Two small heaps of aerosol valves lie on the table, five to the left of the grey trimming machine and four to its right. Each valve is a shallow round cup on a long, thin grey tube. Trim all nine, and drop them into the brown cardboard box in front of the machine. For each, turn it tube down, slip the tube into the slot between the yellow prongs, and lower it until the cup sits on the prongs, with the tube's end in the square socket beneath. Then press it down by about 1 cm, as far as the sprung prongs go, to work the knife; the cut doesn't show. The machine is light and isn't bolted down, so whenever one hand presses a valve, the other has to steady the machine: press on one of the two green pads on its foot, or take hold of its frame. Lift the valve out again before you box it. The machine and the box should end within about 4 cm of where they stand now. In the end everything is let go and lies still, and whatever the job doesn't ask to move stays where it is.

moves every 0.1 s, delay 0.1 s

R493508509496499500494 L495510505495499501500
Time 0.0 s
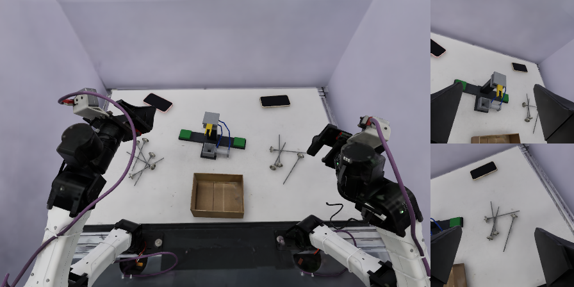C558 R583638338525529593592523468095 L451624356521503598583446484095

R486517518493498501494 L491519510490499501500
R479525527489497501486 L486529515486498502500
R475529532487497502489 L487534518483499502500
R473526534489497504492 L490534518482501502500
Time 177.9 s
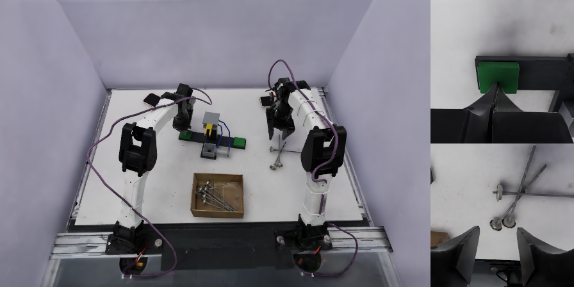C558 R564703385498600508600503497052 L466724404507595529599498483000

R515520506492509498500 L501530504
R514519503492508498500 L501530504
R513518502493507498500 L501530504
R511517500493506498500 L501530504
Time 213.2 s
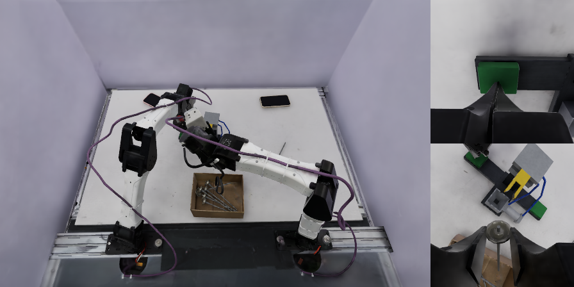C558 R493674357478559578588477542031 L466724404507595529599498483000

R490511464481482498490 L501530504
R488516465481481497490 L501530504
R487521467481480496490 L501530504
R488526468481480495490 L501530504
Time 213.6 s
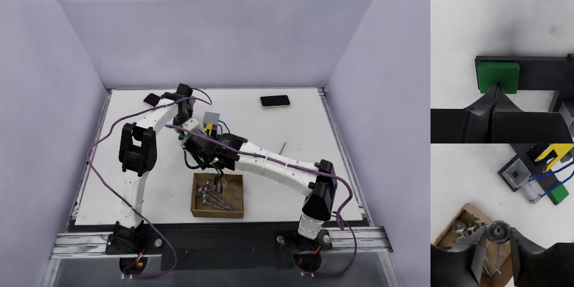C558 R493683347473577558578482560031 L466724404507595529599498483000

R489528469481480495490 L501530504
R490518476486484497490 L501530504
R492521477487485497490 L501530504
R494523479487486497490 L501530504
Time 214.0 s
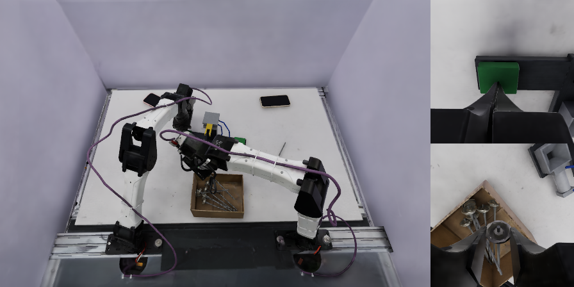C558 R492692340473587541568488572031 L466724404507595529599498483000

R494524481488487498490 L501530504
R494523484489488498490 L501530504
R494518487492490499490 L501530504
R493511491494491501490 L501530504
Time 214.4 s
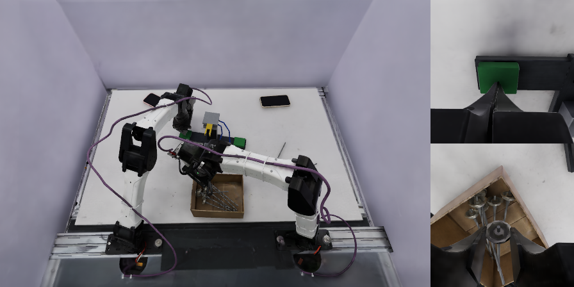C558 R492702335476594525560494580031 L466724404507595529599498483000

R493507493496492502490 L501530504
R493504495497493503490 L501530504
R492502497498494503490 L501530504
R491501498498495504490 L501530504
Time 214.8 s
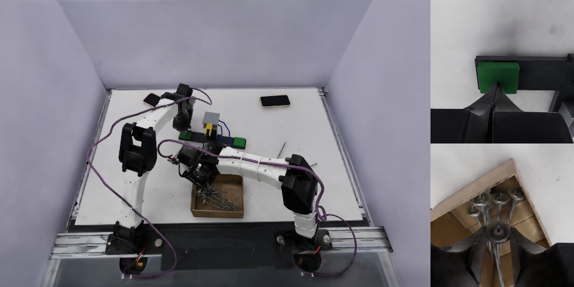C558 R494707332479596518556496583031 L466724404507595529599498483000

R490501499499495504490 L501530504
R490501499499495504490 L501530504
R490500499499495504490 L501530504
R490497501500496504490 L501530504
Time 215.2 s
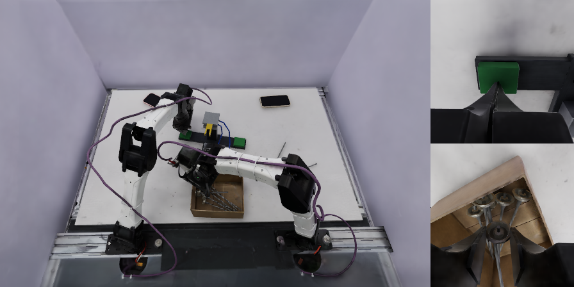C558 R493709332480597515554498584031 L466724404507595529599498483000

R491495501501497505490 L501530504
R491492502501498505515 L501530504
R491491502502498506515 L501530504
R491490503502498506515 L501530504
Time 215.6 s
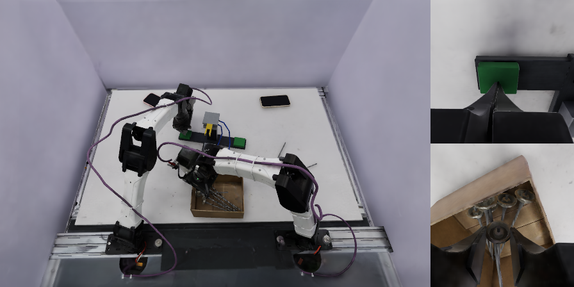C558 R494710331480597514553499585037 L466724404507595529599498483000

R491490503502498506500 L501530504
R492490502502498505500 L501530504
R493490502502499504500 L501530504
R495491501501499503500 L501530504
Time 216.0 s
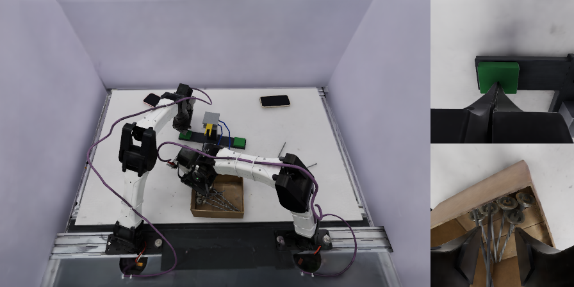C558 R492710331478597514552500585045 L466724404507595529599498483000

R496491501501500503500 L501530504
R497491501 L501530504
R497492501 L501530504
R497492501 L501530504
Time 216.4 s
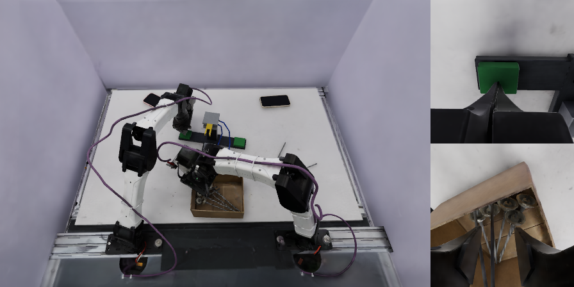C558 R492710331477596514551500586045 L466724404507595529599498483000

R498493501 L501530504
R498495501 L501530504
R498497501 L501530504
R498498501 L501530504
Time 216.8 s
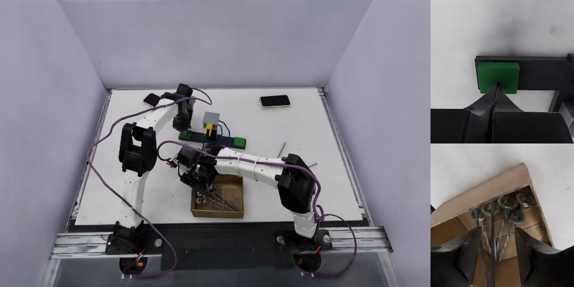C558 R492708332476596514551500586045 L466724404507595529599498483000

R499500500 L501530504
L501530504
L501530504
L501530504
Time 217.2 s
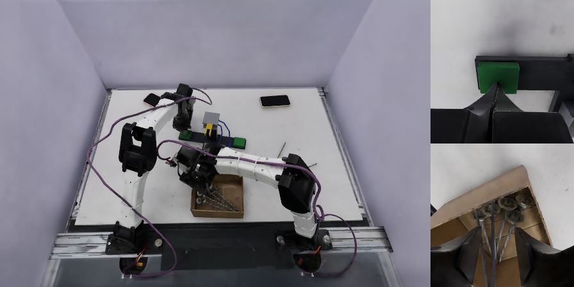C558 R491708332475596515551500586045 L466724404507595529599498483000

L501530504
L501530504
L501530504
L501530504
L501530504
L501530504
L501530504
L501530504
L501530504
R501484500 L501530504
R501466500 L501530504
R501443500 L501530504
R503431499 L501530504
R520451500498496495500 L501530504
R537479502497492490500 L501530504
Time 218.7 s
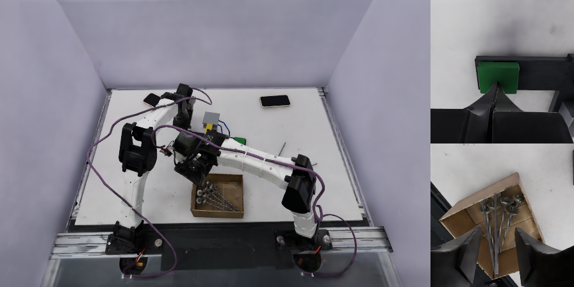C558 R487685334466592519551501586045 L466724404507595529599498483000

R553509503495487485500 L501530504
R560514506496484486500 L501530504
R558510505497482490500 L501530504
R554506504499481493500 L501530504
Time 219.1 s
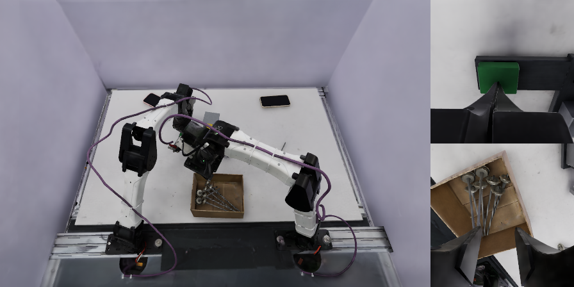C558 R502688337476596513544499590045 L466724404507595529599498483000

R550506504499480495500 L501530504
R547510504499480495500 L501530504
R546514506499479495500 L501530504
R546516506499479495500 L501530504
